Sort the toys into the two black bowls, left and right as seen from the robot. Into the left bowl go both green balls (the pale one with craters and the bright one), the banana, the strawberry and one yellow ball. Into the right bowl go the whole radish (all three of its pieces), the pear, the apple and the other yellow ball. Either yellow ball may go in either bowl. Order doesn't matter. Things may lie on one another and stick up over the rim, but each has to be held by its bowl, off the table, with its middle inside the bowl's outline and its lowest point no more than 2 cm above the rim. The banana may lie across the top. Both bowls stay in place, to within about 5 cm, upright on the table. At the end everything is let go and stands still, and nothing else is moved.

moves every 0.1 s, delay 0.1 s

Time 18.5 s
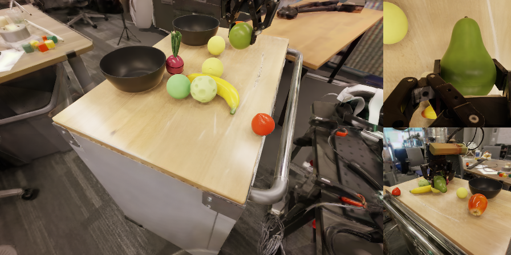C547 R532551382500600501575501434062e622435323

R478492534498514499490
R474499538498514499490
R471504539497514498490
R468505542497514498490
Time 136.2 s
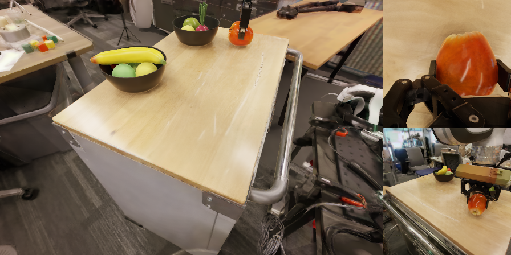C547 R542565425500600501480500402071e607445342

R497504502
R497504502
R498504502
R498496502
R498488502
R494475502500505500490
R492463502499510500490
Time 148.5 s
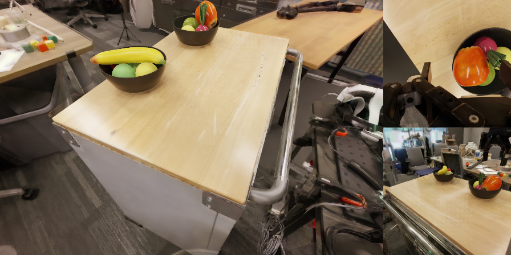C547 R526527435501600501421501438085e603447343

hold
hold
hold
hold
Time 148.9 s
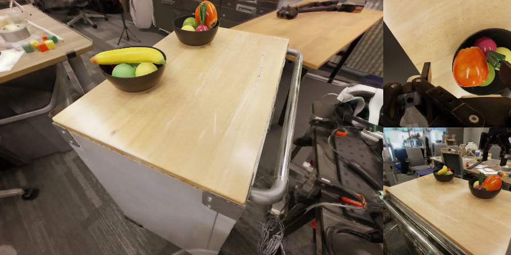C547 R526527435501600500421501438085e603447343

done
